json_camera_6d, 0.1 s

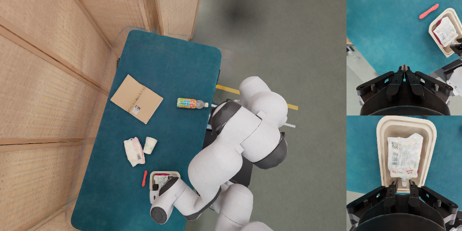R 1 405 902, 17 7 98, -6 -99 8, 30. L -119 611 770, 8 10 99, 69 -73 2, 1. Camera 1021, 0 -13 -99
{"right": {"position": [0.001, 0.405, 0.902], "rotation": [-0.983, 0.076, 0.168, -0.063, -0.995, 0.081], "gripper": 0.030}, "left": {"position": [-0.119, 0.611, 0.770], "rotation": [-0.722, -0.681, 0.122, 0.688, -0.726, 0.017], "gripper": 0.001}}

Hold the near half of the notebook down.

{"right": {"position": [0.004, 0.385, 0.852], "rotation": [-0.978, 0.076, 0.192, -0.063, -0.995, 0.075], "gripper": 0.030}, "left": {"position": [-0.120, 0.611, 0.770], "rotation": [-0.723, -0.680, 0.124, 0.686, -0.727, 0.018], "gripper": 0.000}}
